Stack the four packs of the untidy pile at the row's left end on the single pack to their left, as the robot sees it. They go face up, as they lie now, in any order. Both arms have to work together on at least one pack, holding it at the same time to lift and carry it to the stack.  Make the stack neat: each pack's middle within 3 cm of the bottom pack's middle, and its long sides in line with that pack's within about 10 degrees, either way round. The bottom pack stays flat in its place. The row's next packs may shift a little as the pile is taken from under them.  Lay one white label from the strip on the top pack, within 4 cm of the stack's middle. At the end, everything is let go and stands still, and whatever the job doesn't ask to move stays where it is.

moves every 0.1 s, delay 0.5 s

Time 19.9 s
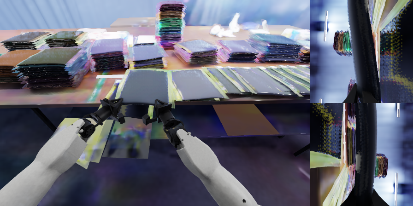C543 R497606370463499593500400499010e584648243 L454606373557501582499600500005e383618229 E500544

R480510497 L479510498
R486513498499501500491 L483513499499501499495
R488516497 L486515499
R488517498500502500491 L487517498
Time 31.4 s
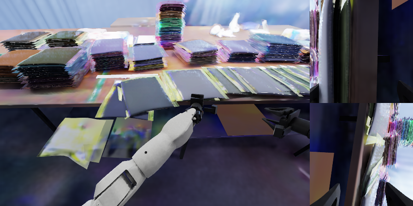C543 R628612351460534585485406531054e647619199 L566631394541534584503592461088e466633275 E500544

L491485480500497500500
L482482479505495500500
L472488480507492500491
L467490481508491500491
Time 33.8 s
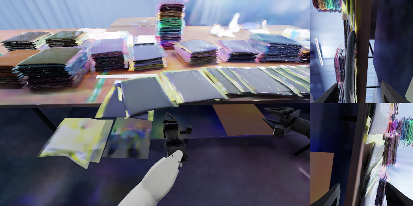C543 R628612351460534585485406531054e647619199 L509626363485503599500600497047e453653227 E500544

L500494507
L500492510e521498499
L496488511503499500500e523498499
L494487510503498499500
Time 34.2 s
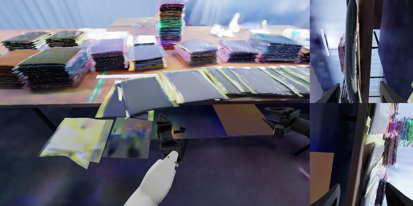C543 R628612351460534585485406531054e647619199 L501625365478499598499600501047e459654221 E500544

L500489507
L498489508503500501500
L497488507503500501500e507498504
L497487505503499500500e507498502
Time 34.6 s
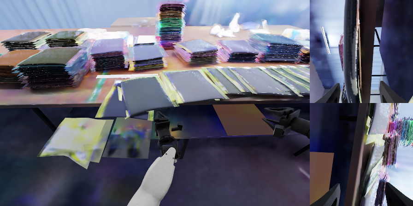C543 R628612351460534585485406531054e647619199 L500627367477500597499600499047e466654219 E500544

L496487503503498500500
L498487503503499500500
L497488503503499500500
L497488503503499500500
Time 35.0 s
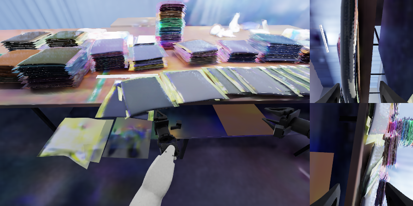C543 R628612351460534585485406531054e647619199 L502628368479501598499600498047e469654219 E500544

L500490502
L500492501
L499494501
L499498500
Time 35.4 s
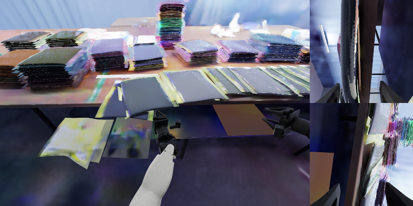C543 R628612351460534585485406531054e647619199 L501627369478501598499600499047e470654219 E500544

hold
hold
L498494506
L496489513
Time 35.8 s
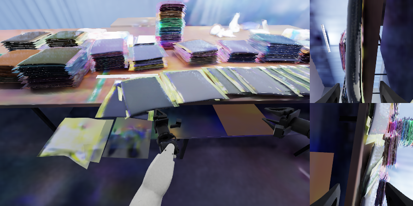C543 R628612351460534585485406531054e647619199 L501626369478500598499600500047e471653220 E500544

L494487518
L493489519
L494496518500501500494
L495500518500501500494
L495500516500500500487
L496499513500500500491
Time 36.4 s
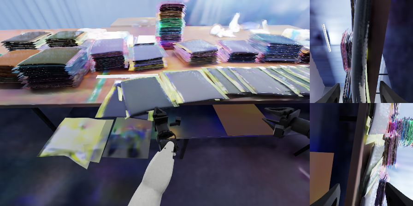C543 R628612351460534585485406531054e647619199 L500622373477498597499600502047e471653223 E500544

L498498507500500500479
L500499503500500500484
L501499500500500500481
L501499500500500500491
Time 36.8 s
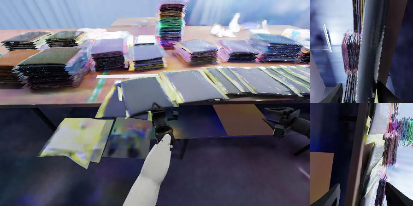C543 R628612351460534585485406531054e647619199 L498622379478498597499600501036e471652229 E500544

L500498501500500500490
L500497501500500500491
L500492500500501500492
L499488499501501500492e494499503
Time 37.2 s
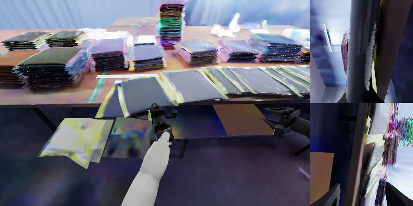C543 R628612351460534585485406531054e647619199 L497622381477499597499600501010e471652231 E500544

L497478497
L493470496
L494475497
L497485499
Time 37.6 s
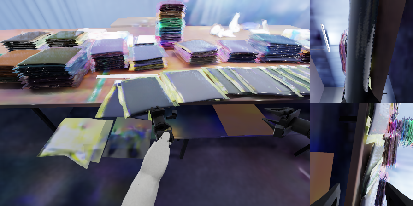C543 R628612351460534585485406531054e647619199 L497623381477500597499600499008e470652231 E500544

L499495500
L499497500
L499497500
L500497500
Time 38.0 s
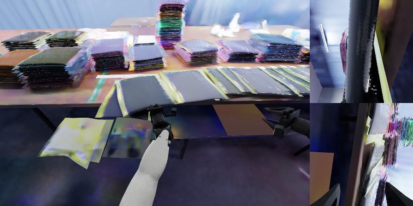C543 R628612351460534585485406531054e647619199 L496616380478500597500600500008e469652232 E500544

L500497500
L500497500
L500498500
hold
L500498500
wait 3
L486486493500505499492
L472472486500510499492
L462473482501511500492
L456485483500509501492
L470496486499509501492
L473505485498510501492
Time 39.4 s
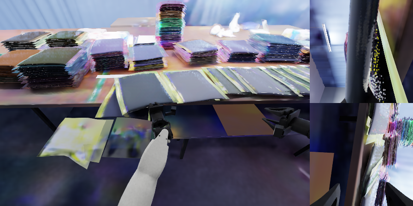C543 R628612351460534585485406531054e647619199 L496614379481500598500600500008e465652232 E500544

L471512486498512500492
L477511489499508500492
L473516491499505501492
L478523491499507500492
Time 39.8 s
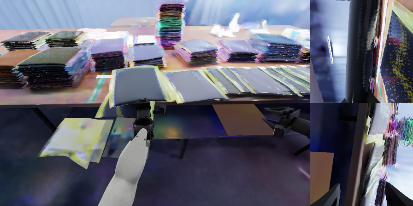C543 R628612351460534585485406531054e647619199 L481603374495497600500600503008e451652227 E500544

L488516493499506500492
L485519495498503501492
L484520496498504499492
L484516495499505499492
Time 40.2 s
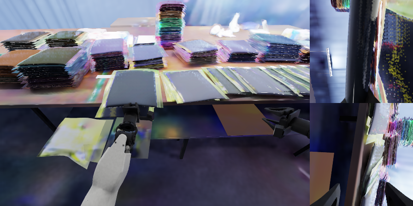C543 R628612351460534585485406531054e647619199 L471607370507498600499600502008e439652220 E500544

L487513496
L491511497
L494510498500502499492
L493510498e490496493
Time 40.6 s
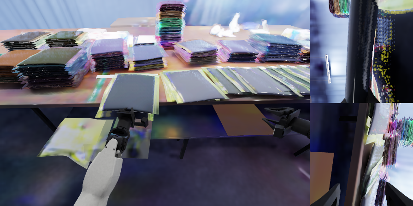C543 R628612351460534585485406531054e647619199 L468612367517498599501600502008e433651215 E500544

L491511498498501499492
L493508498
L495508499
L497509499
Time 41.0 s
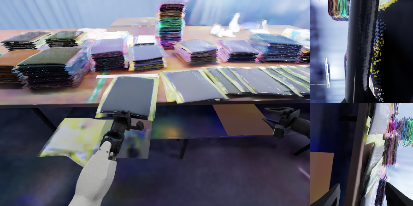C543 R628612351460534585485406531054e647619199 L465616366520498598500600502008e429650212 E500544

L498510499
L498509499
L499506499
L499504499
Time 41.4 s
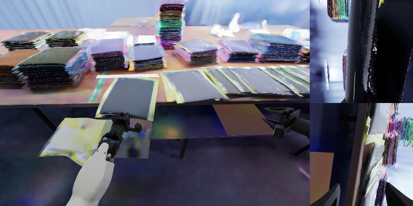C543 R628612351460534585485406531054e647619199 L463619366521499598500600501008e427649211 E500544

L499503499
L499502499
L499502500
hold
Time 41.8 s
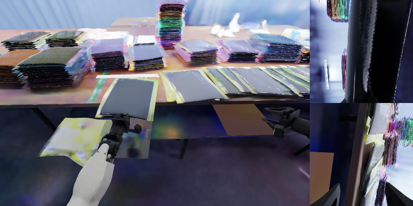C543 R628612351460534585485406531054e647619199 L463621366521499598500600501008e427649210 E500544

hold
hold
hold
hold
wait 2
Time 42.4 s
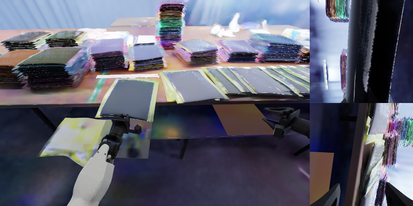C543 R628612351460534585485406531054e647619199 L463621366521500598500600500008e427649210 E500544

hold
L500497500500501500514
L500494500500501500508
L500493500497500501518
L501494501493500501510
L501494503487500502513
L500493504483501503507
L500491505481501503510
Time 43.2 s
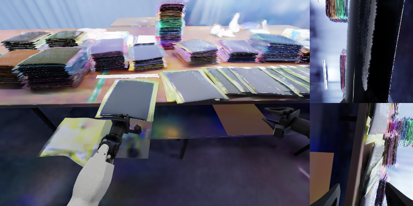C543 R628612351460534585485406531054e647619199 L462621366521499598501600501017e427649210 E500544

L500491505482500503507
L501491505482500503511
L501492505482500503507
L501492501484500503508
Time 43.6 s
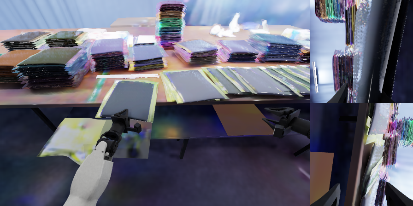C543 R628612351460534585485406531054e647619199 L463620366522517596498599483032e425648215 E500544

L500492497487500502505
L499495486493500501500
L498499477
L499502471
